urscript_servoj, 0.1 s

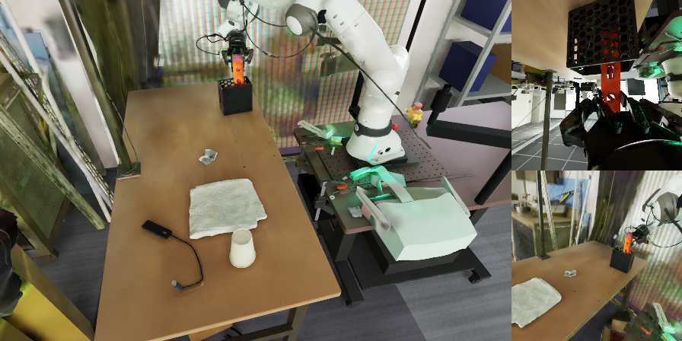R joints -37 51 -31 -68 57 56 -146, 452 -350 193, 12 89 -44, -99 13 1, 42. Camera 599 866 764, -13 -72 -69, -98 18 0
servoj([-0.6440, 0.8891, -0.5454, -1.1944, 0.9993, 0.9719, -2.5500])
rq_move(134)

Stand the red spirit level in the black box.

servoj([-0.6325, 0.8825, -0.5542, -1.2174, 0.9713, 0.9923, -2.5896])
rq_move(250)
